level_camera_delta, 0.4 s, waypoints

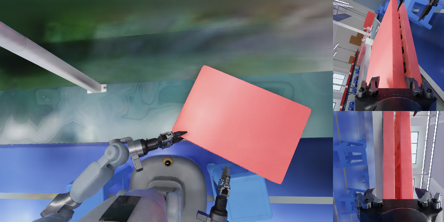R 138 977 -129, 22 0 98, 0 -100 0, 85. L -48 936 15, 92 30 27, -18 91 -38, 57. Camera 1008, -13 98 13, 99 13 0

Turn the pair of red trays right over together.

R503500513500500500500 L423497458504497503499
